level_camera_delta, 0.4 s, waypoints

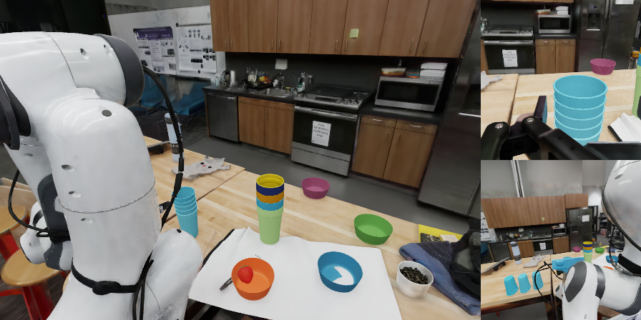R -260 453 688, 72 6 69, 70 0 -72, 88. Camera 653, -2 43 90, 100 4 0

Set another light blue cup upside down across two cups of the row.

R558514560498497503500
